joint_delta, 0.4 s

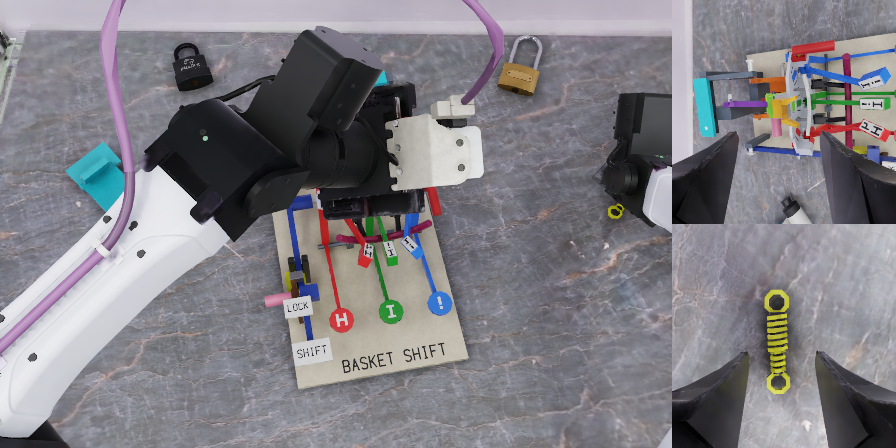R joints -5 113 69 -13 31 35, 440 -408 48, 44 -55 -71, -76 -65 3, 48. L joints -44 104 113 -53 8 46, 344 -28 293, 40 -60 -70, -90 -8 -44, 60. Camera 5 6 868, 42 1 -91, 0 -100 -1

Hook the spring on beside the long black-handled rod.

R489522497539480489501 L500500500500500500499
